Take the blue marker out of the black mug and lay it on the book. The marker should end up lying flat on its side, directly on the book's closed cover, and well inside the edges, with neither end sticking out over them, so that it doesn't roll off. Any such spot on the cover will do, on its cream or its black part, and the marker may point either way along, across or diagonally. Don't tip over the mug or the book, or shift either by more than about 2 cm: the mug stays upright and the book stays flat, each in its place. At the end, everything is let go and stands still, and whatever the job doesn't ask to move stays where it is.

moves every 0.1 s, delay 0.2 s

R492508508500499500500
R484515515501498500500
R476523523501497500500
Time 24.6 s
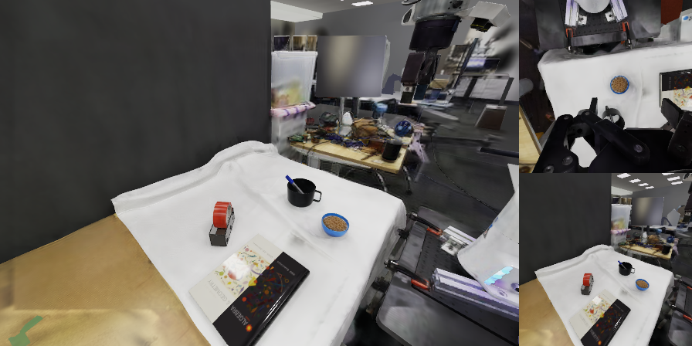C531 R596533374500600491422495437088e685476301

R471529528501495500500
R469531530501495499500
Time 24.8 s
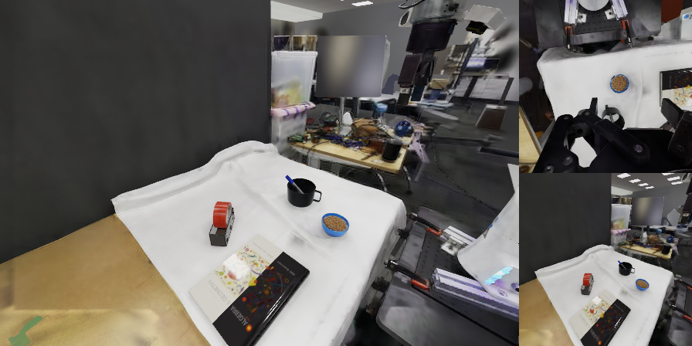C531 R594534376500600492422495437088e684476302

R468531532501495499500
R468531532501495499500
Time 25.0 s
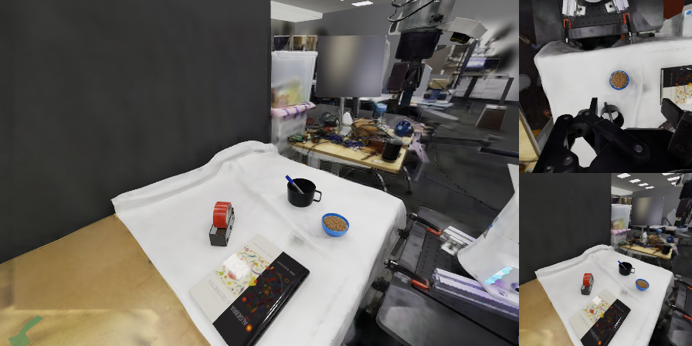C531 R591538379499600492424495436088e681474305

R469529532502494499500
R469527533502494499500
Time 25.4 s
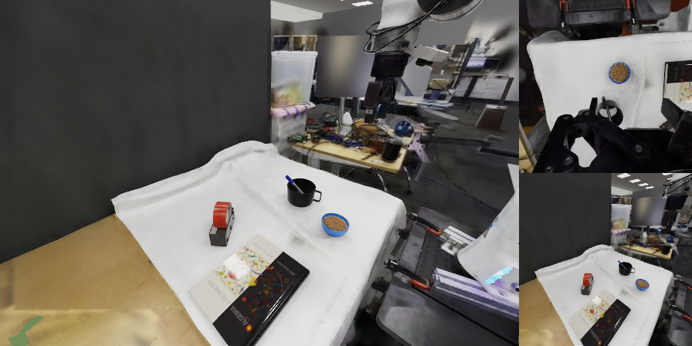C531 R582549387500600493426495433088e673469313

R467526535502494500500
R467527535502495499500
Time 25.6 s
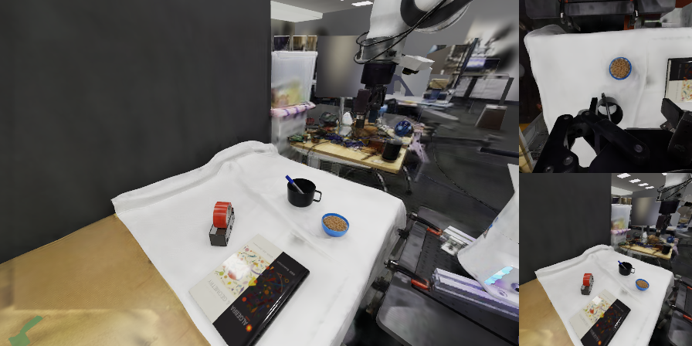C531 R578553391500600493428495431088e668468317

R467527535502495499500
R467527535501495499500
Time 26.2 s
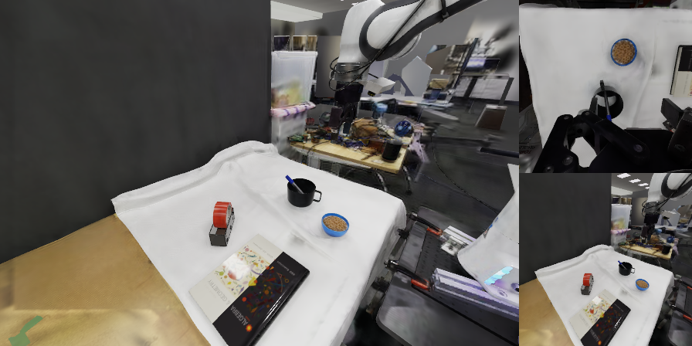C531 R566566402500600494432496427088e653467330

R468529536502495500500
R468530536502495499500
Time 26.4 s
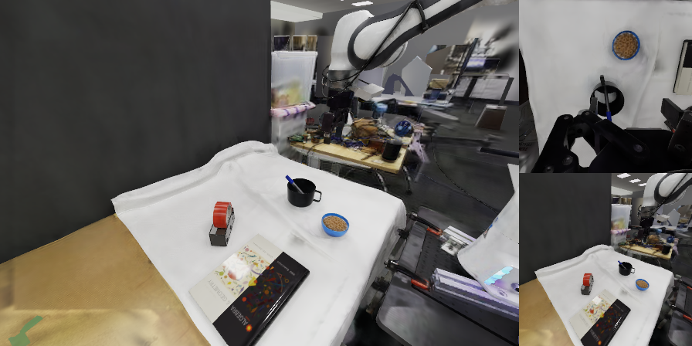C531 R562571406500600495434496425088e648467334

R468531536502494499500
R468531536502494499500
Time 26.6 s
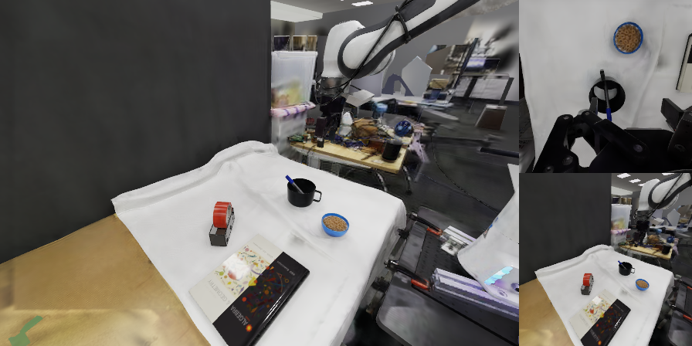C531 R558576410500600495435496424088e643469339

R467532535502494500500
R468533536503495500500
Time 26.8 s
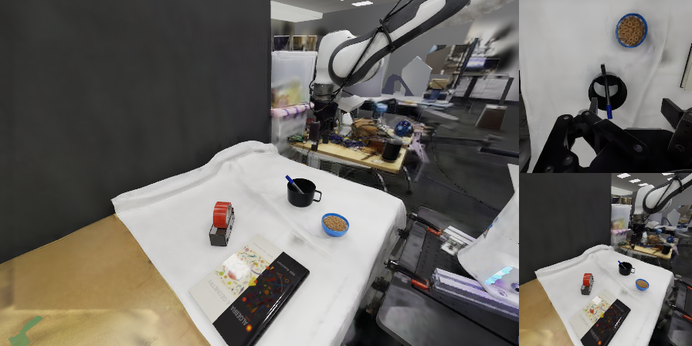C531 R554580414500600495437497423088e638470343

R468533535503495500500
R469534535503495500500
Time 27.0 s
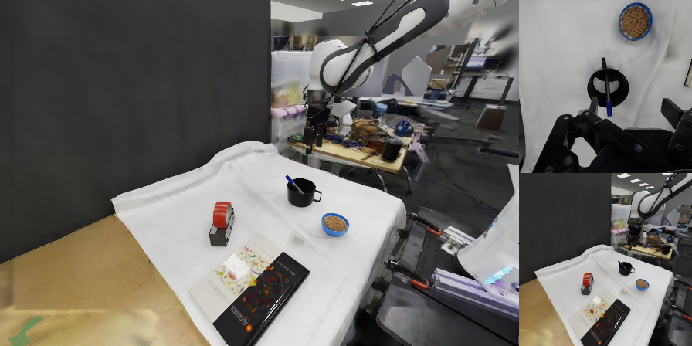C531 R550585418500600496438497421088e633473347

R470535534503494500500
R470535534503494500500
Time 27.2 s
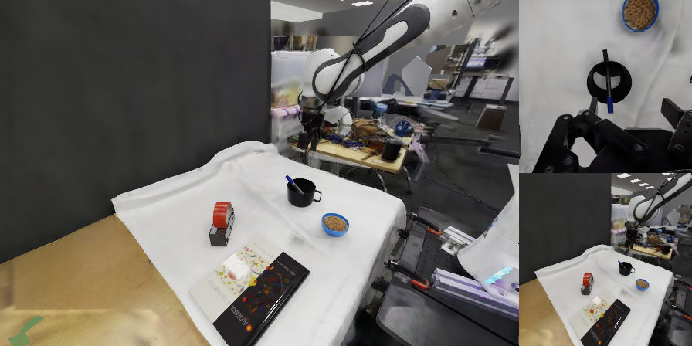C531 R546590421500600496440497420088e629476351

R471536533503494499500
R472537533503495499500
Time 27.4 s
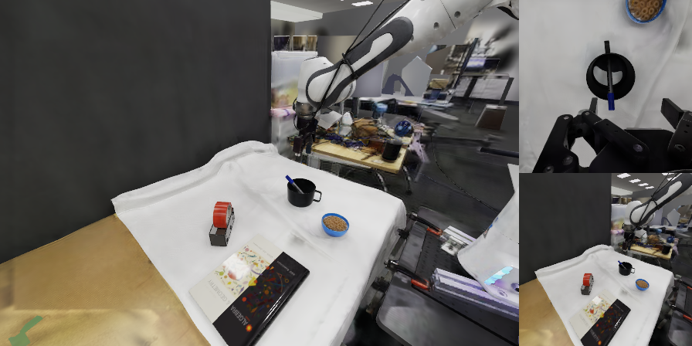C531 R542596425500600497442497419088e624479355

R474536531503495500500
R479527526502496500500
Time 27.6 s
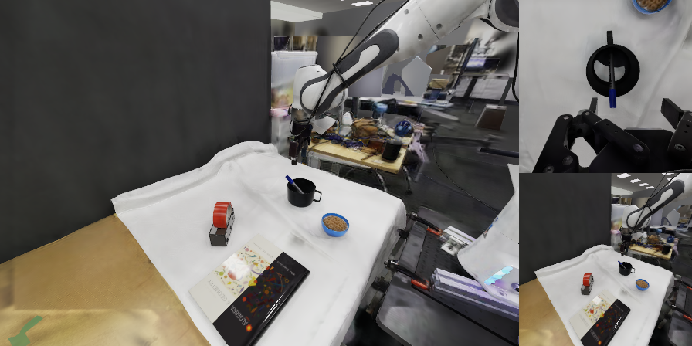C531 R539601428500600497443498418088e620483359

R483524522502496500500
R487520519502497500500
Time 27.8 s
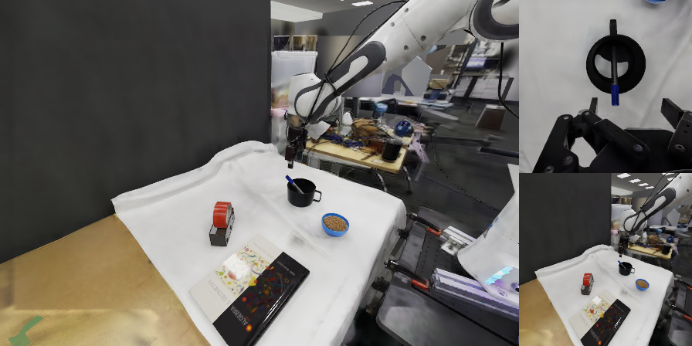C531 R536607431500600498445498417088e617486362

R489518517502498500500
R491516515
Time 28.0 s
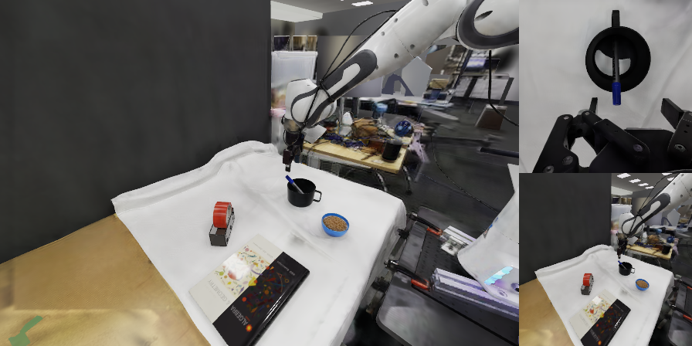C531 R534611432500600498446498416088e614489364

R492514514
R493511513503498500500
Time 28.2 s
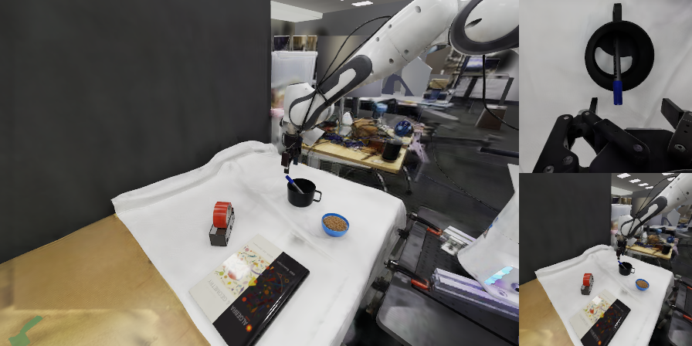C531 R533613433500600498446498416088e613491365

R494509513503498500500
R494508512
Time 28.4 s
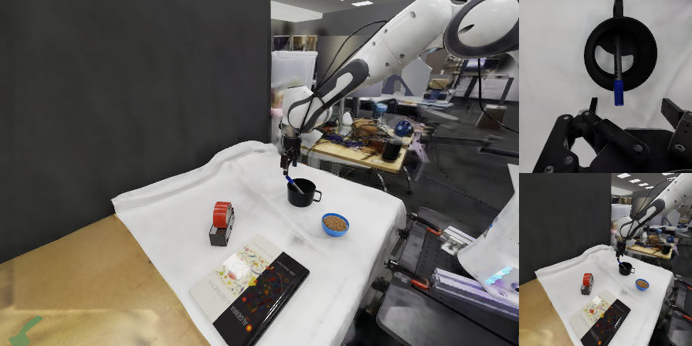C531 R532616434501600498446498416088e611493366

R494508512
R494507512
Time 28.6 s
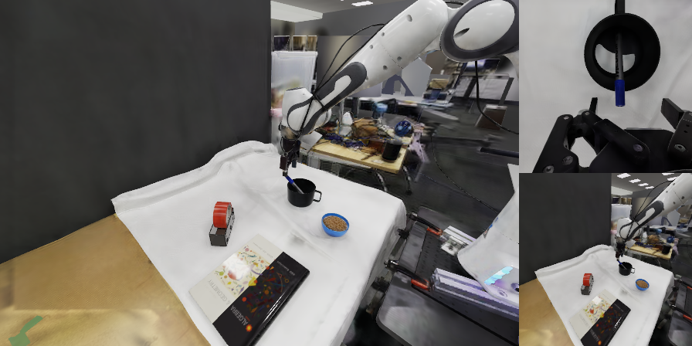C531 R532618434501600498446499416088e611494367

R495505511
R496502510
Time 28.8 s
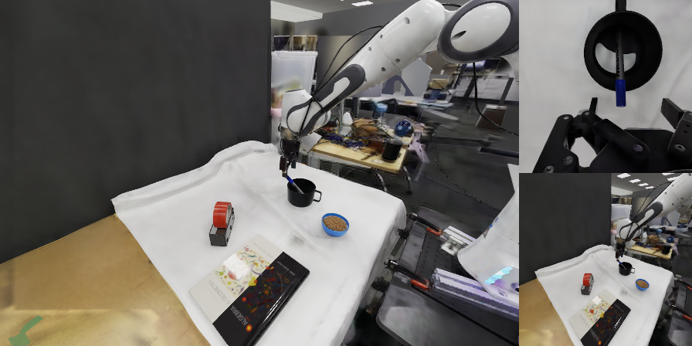C531 R532619435501600498447499415088e610495367

R497500510
R497499509
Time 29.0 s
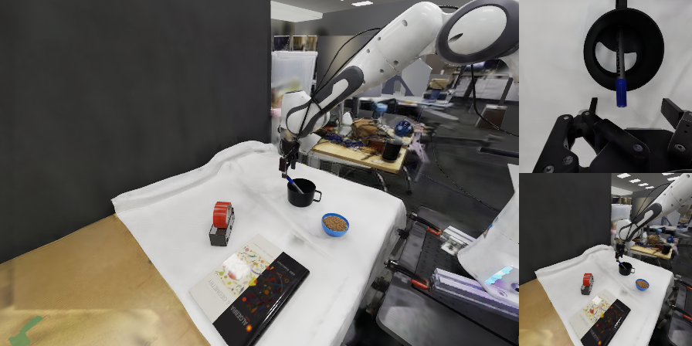C531 R531620435501600498447499415088e610496368

R497499509
R498499508
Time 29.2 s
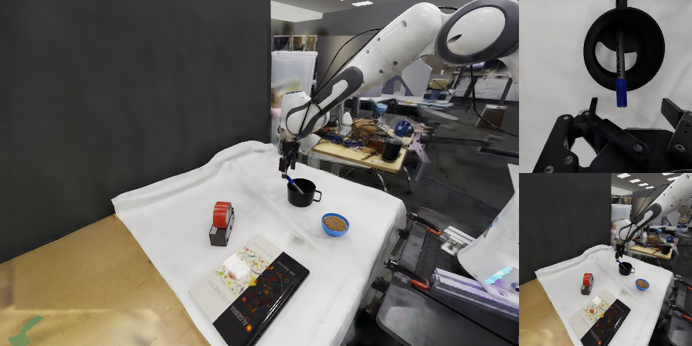C531 R531620435501600498447499415088e610496368

R498500505
R499501503
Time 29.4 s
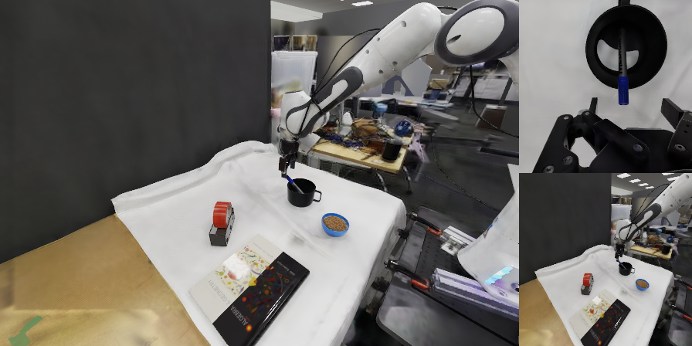C531 R531620436501600499447499415088e609496368

hold
hold
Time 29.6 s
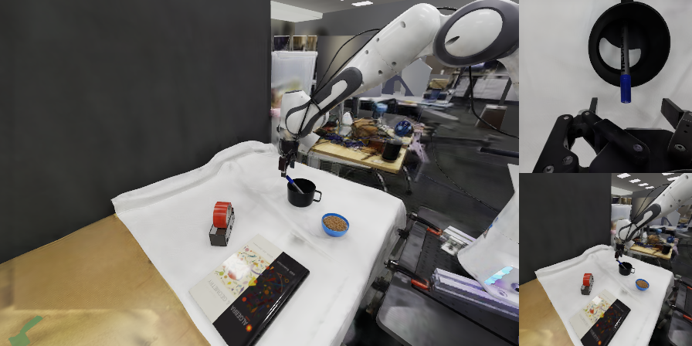C531 R531620437501600500448500415088e609496368

hold
hold
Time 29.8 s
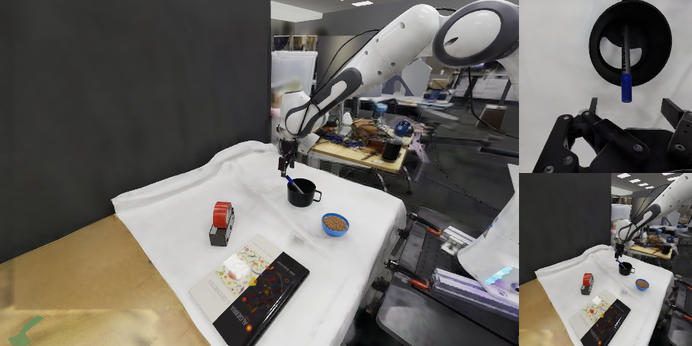C531 R531620438501600500448500415088e609497368

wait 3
R503502497499502501500
R506506495499504501500
R506512494499504501500
R505518494499504501500
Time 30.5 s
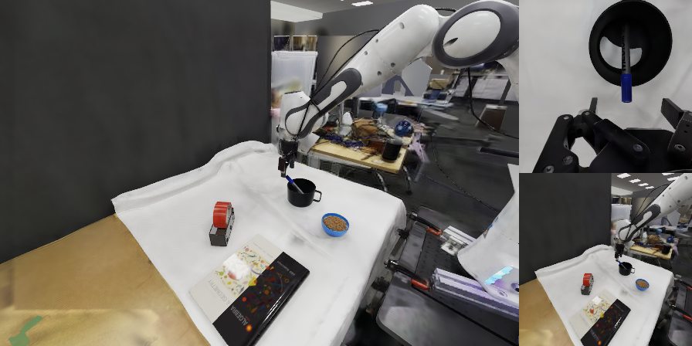C531 R531620438501600500448501415088e609497368

R504518494499503501500
R502517494499503501500
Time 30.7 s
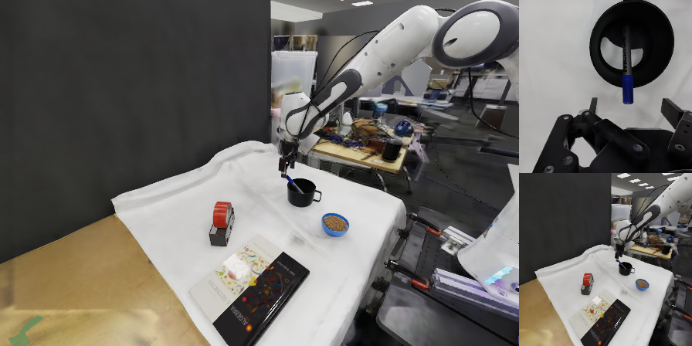C531 R531621438501600501447501415088e609497369

R502511494499503501500
R502507495499503501500
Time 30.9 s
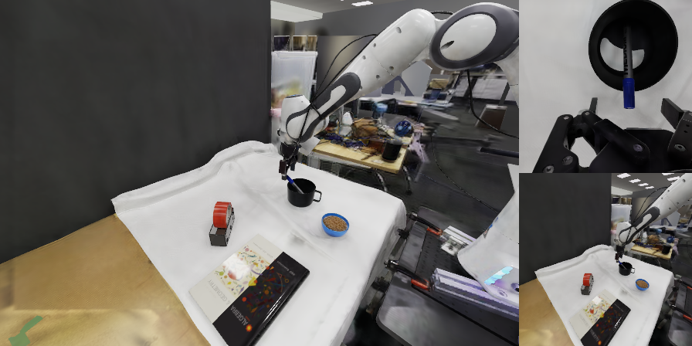C531 R532624438501600501447501415088e608498369

R502503495499503501460
R502501495499503501460
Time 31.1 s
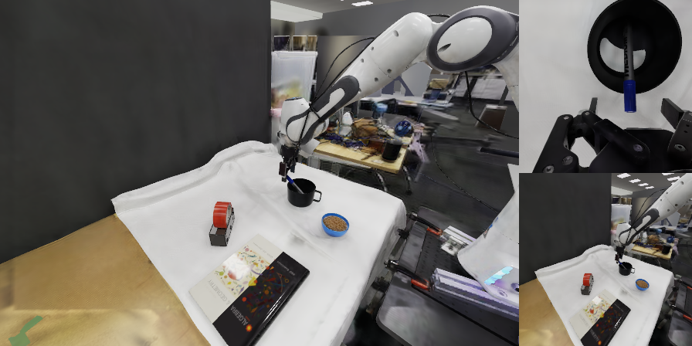C531 R532626438501600501447501415088e608499369

R502501495499503501460
R502501495499503501460
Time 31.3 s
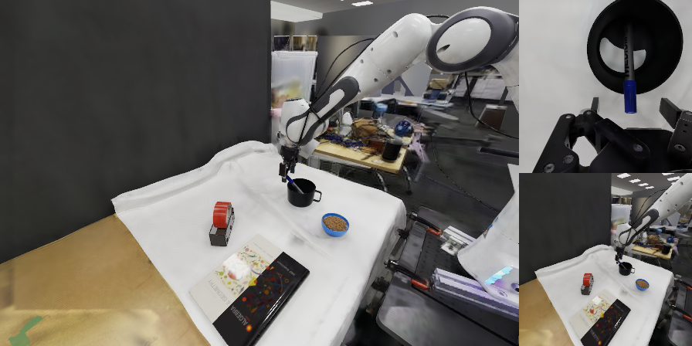C531 R532626438500600501447501415080e608499370

R502500495499503501460
R502500495499502501460
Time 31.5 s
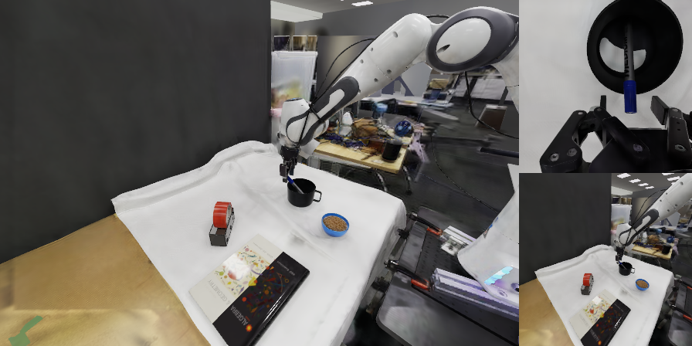C531 R532627437500600501447501415061e608499370

R501498496499501500460
R501497497499501500462
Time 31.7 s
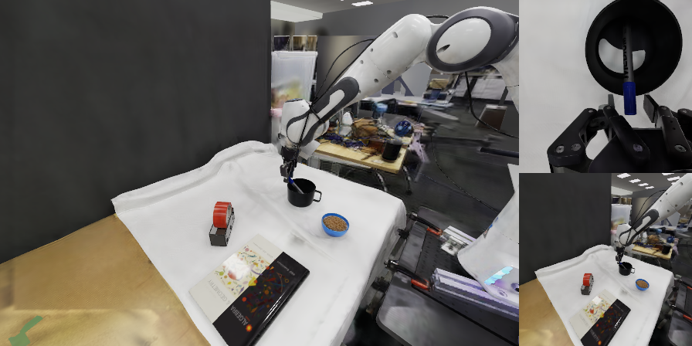C531 R532627437500600500446500416042e608499370

R500496498499500500472
R501496498499500500482
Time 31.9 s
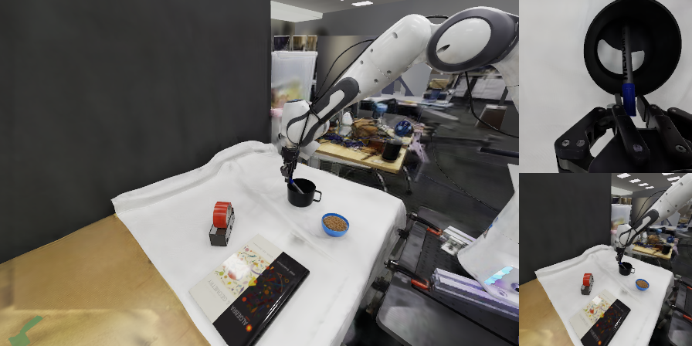C531 R532627437500600500445500416023e608499370

R501497498499500500482
R501498498499499500482
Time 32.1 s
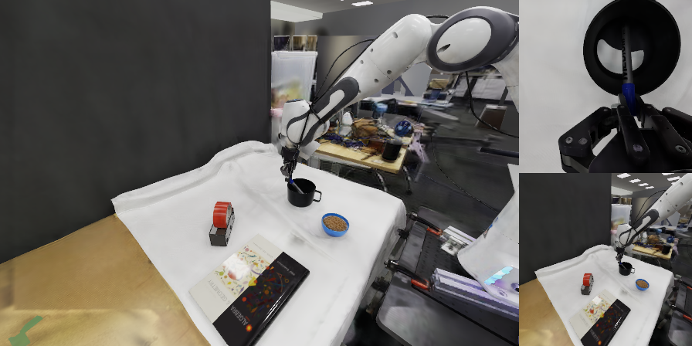C531 R532627437500600500445500417018e608499370

R501499498
hold
